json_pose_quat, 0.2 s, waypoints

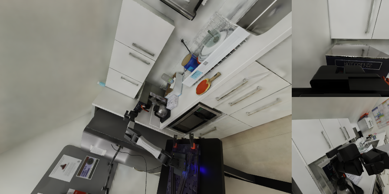R 445 -429 384, 37 -93 0, -93 -37 -1, 0. Camera -773 30 596, 85 -49 -17, -35 -28 -89
{"arm": {"position": [0.445, -0.429, 0.384], "rotation": [0.396, 0.583, -0.398, 0.587], "gripper": 0.000}}

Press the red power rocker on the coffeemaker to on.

{"arm": {"position": [0.446, -0.431, 0.377], "rotation": [0.397, 0.591, -0.398, 0.579]}}
